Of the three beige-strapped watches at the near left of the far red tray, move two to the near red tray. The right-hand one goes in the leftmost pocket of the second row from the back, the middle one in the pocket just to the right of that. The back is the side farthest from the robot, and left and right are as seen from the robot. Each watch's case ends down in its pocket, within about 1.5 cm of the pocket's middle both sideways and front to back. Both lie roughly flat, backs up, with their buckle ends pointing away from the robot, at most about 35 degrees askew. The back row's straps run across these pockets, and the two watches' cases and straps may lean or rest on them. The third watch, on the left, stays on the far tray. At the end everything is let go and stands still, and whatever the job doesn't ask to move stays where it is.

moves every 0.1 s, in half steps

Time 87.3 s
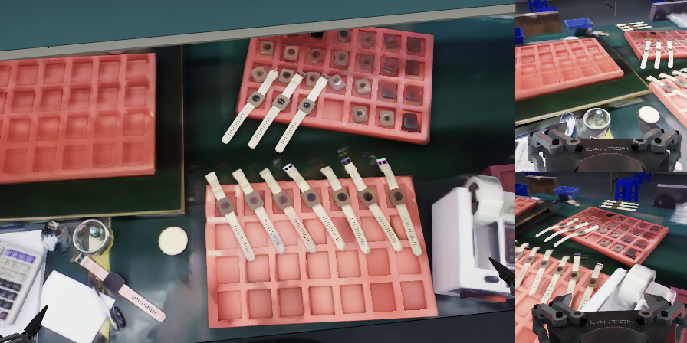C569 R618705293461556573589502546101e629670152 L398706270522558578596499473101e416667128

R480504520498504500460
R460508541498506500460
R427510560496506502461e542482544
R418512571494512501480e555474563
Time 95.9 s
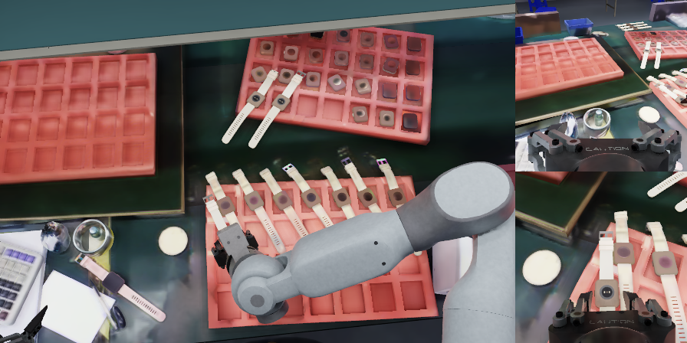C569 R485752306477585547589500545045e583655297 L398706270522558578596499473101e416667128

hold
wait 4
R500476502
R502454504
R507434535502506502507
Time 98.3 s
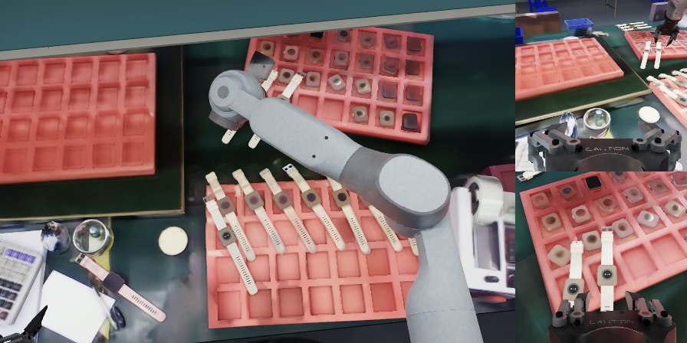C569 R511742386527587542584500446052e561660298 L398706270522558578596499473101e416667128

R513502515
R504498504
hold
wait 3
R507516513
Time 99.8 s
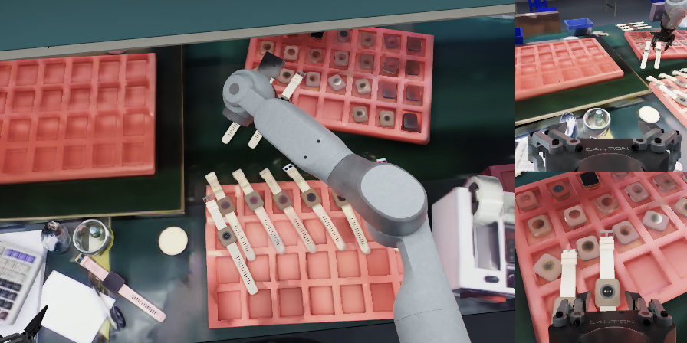C569 R517754394527586543583501445048e556668297 L398706270522558578596499473101e416667128

R500502500500500500472
R502500500500500500480
R502500500500500500489
R502498502500500500489
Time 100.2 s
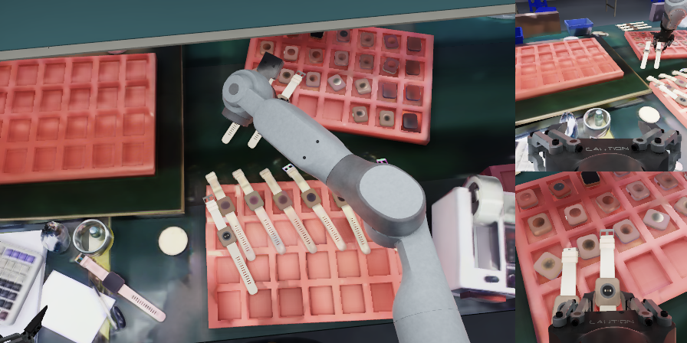C569 R516754394527586542584501445036e555668297 L398706270522558578596499473101e416667128

R502498502500500500489
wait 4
R500482500
R500466500
R498438502
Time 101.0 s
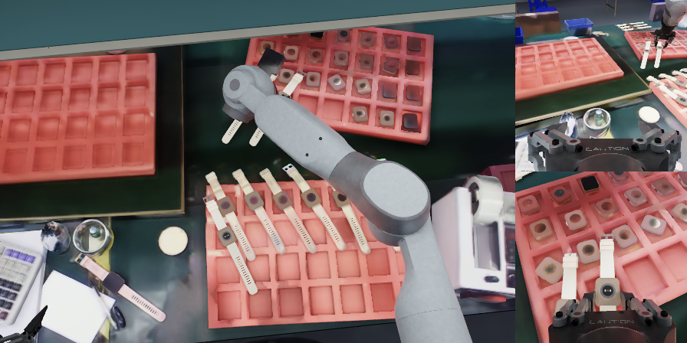C569 R517749394528586542583500445036e557665297 L398706270522558578596499473101e416667128

R498422502
R492406475502490500490
R487402445502480500490
R474434403500466500490
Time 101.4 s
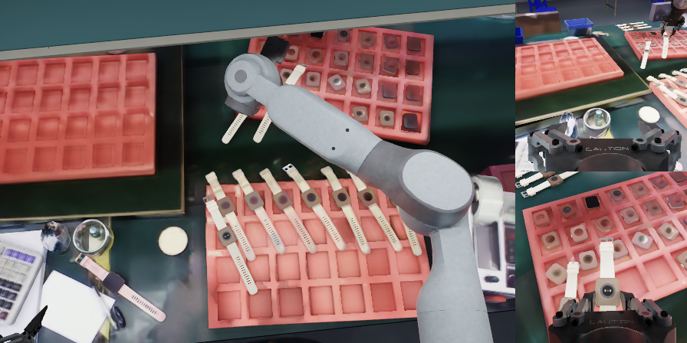C569 R517731388524586545588501452036e570657298 L398706270522558578596499473101e416667128

R463466374500458502490
R464496356500452500490
R466502355500448500490
R466506353500446500490
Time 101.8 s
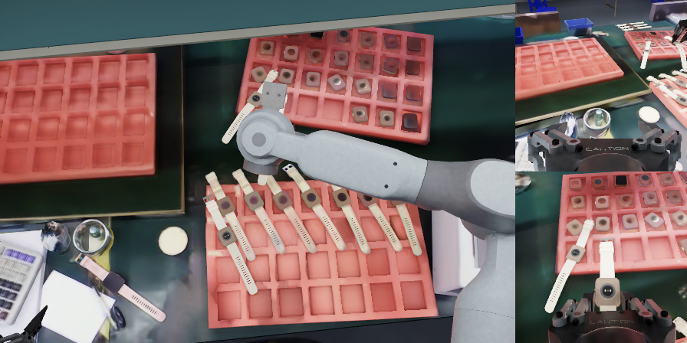C569 R512729365510586550598501478036e589654296 L398706270522558578596499473101e416667128

R470504355500446498490e570468476
R472504353500446498490e560462477
R476504355500448498490
R478514362500456500490
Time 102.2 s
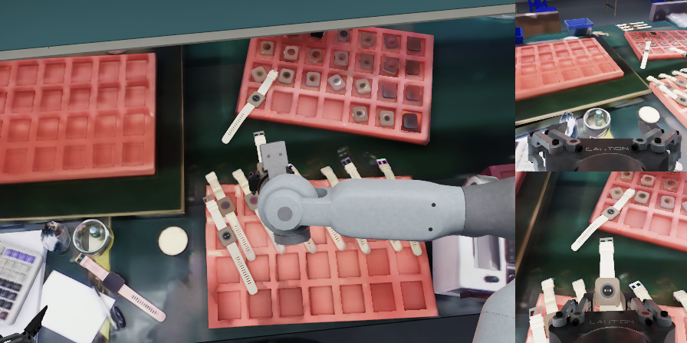C569 R506730334490585551598501518036e602648291 L398706270522558578596499473101e416667128

R477520368500460500490
R482530386500470500490e508488495
R486536400498476500490e494488501
R491532423500484498490
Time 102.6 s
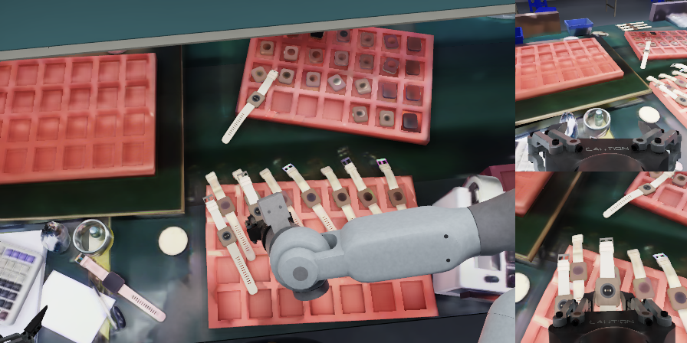C569 R503735313480585549593501537036e605647290 L398706270522558578596499473101e416667128

R491530439500490498490
R495520461
R499508484
hold
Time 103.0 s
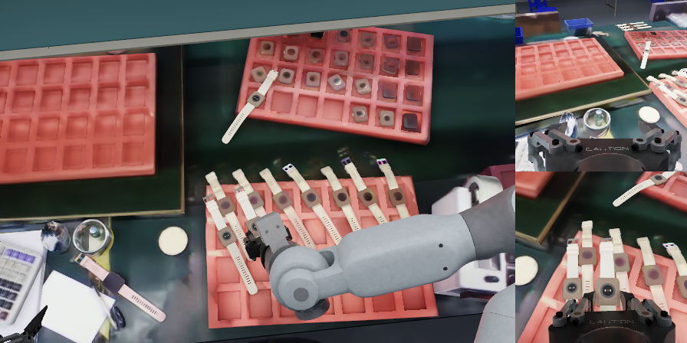C569 R502738307479585548591500540036e603649291 L398706270522558578596499473101e416667128

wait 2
R500520498
R498538498
R501552494
R502552498
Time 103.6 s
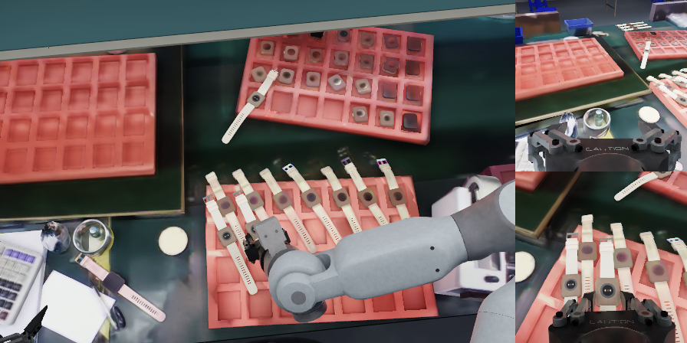C569 R501745307478585548591500541036e601652291 L398706270522558578596499473101e416667128

R502546498
R502538498e488506505
R500526498e490500505
R502518502
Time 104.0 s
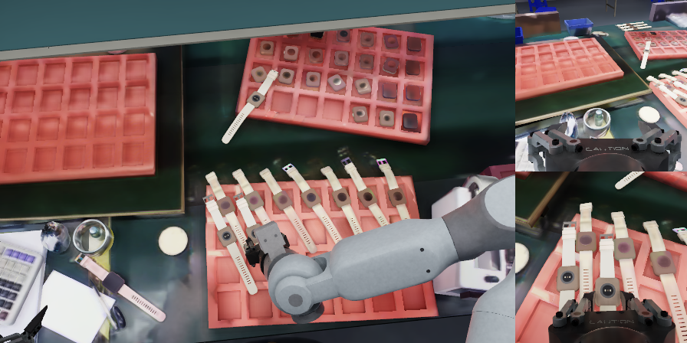C569 R501752307479585548591500541036e600654292 L398706270522558578596499473101e416667128

R502508502500502500514
R502504500500502500510
R500502500500500500507
hold
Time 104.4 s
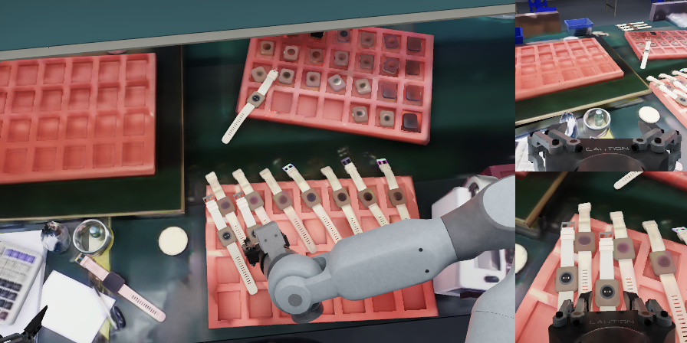C569 R501752307479585548592500540046e599655292 L398706270522558578596499473101e416667128

hold
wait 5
R502478502
R502454502
R513426507500500502540
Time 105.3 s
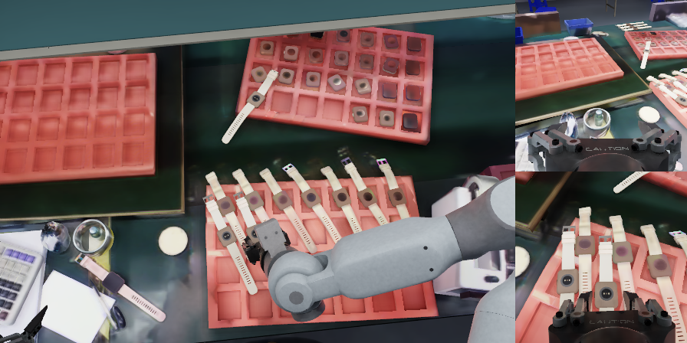C569 R502749307479586547592500540046e600653292 L398706270522558578596499473101e416667128

R527414508502500502540
R563418513504498502540
R591430510504496502526
R614452510502498502514
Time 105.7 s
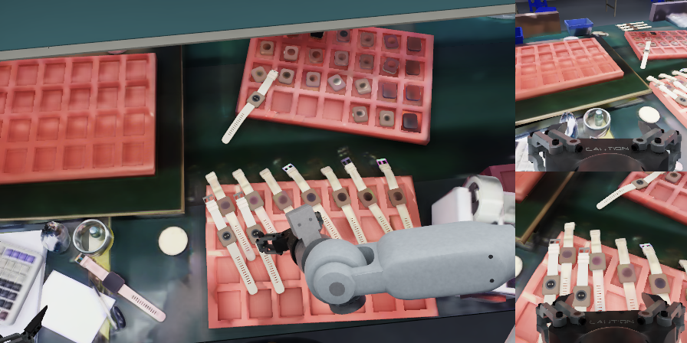C569 R517733310477585548591501542098e620643279 L398706270522558578596499473101e416667128

R616470508504498502505
R606482507
R592484502500500500500
R576486504
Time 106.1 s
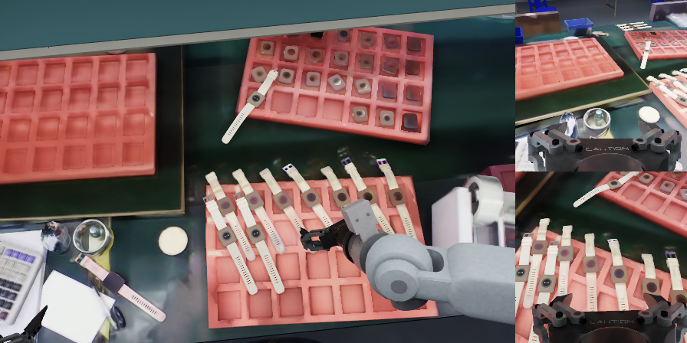C569 R537729311476584549590500543101e640644257 L398706270522558578596499473101e416667128

R566488506502500502500
R534492501
R510496499
R496498498
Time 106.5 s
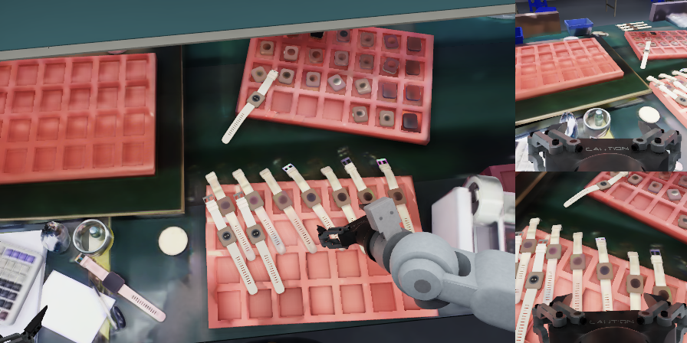C569 R544728312476583549590501543101e646645247 L398706270522558578596499473101e416667128

hold
hold
hold
hold
